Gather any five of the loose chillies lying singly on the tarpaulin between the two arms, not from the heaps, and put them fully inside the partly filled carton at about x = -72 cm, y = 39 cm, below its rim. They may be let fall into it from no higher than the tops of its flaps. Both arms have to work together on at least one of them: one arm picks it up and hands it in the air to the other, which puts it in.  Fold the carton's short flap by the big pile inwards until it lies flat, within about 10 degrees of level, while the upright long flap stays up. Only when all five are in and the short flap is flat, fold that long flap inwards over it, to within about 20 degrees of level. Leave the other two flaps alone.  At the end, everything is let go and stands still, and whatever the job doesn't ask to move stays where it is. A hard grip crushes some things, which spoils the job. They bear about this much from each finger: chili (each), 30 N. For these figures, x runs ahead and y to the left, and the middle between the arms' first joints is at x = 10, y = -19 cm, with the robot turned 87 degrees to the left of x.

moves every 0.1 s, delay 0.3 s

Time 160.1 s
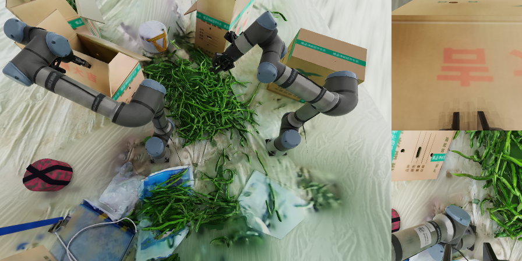C568 R527664399439579489578562513033 L357675415515592536408500540021

L504518514497500501500
L504520513496500501500
L504521513496500501500
L504522513496500501500
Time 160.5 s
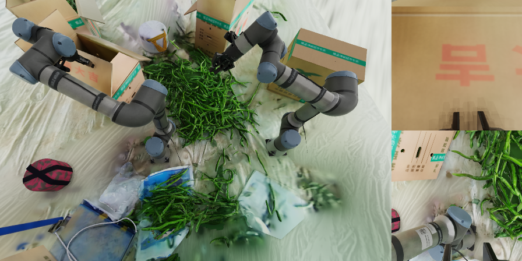C568 R527664399439579489578562513033 L358679419515593534408500540021

L504522514496500501500
L504523514496500501500
L503520512496500501500
L502521511496500501500
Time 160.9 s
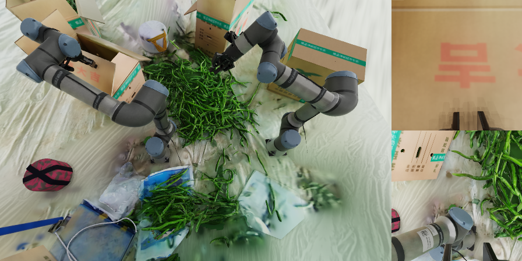C568 R527664399439579489578562513033 L359683422514594532408500540021

L502521510496500501500
L502523510496500501500
L502524510496500501500
L502525510497500501500
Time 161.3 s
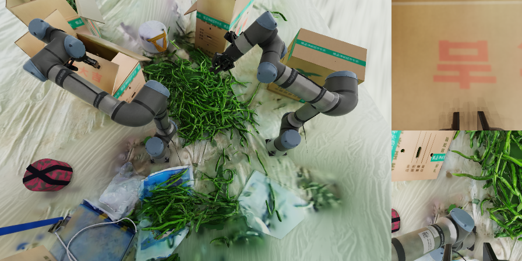C568 R527664399439579489578562513033 L360688425513595529408500540021

L502525510497500501500
L502525510497499501500
L501522508497499501500
L501520506
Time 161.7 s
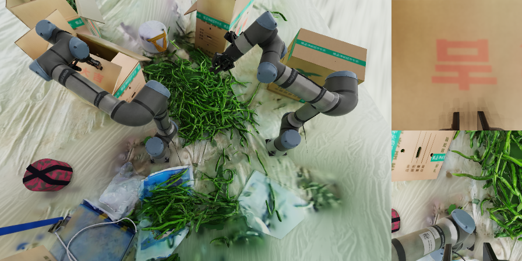C568 R527664399439579489578562513033 L361693427512596526408500540021

L500517504
L500513502
L500509501
L500500500
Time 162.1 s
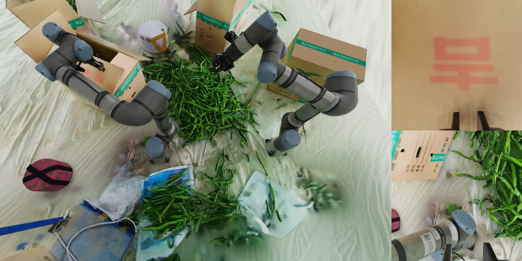C568 R527664399439579489578562513033 L361698429510596524408500539021

L500492500
L500485500
L500480500
L500484500
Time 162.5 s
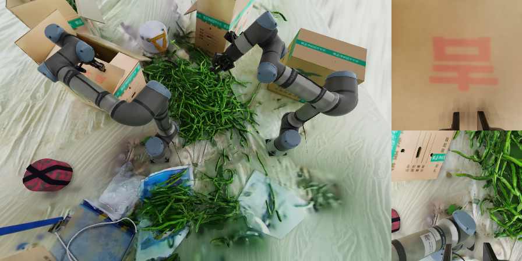C568 R527664399439579489578562513033 L361699429510596524408500539021

L500483500500500500540
L500482500499500500540
L500480500499500500540
L500479500499500500540
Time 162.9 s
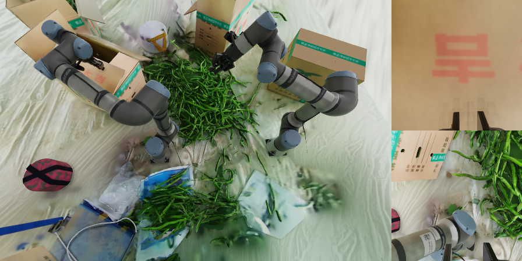C568 R527664399439579489578562513033 L361694429510596524408500539021

L500478500500500500540
L500477500500500500540
L500481500500500500528
L500486501500500500528
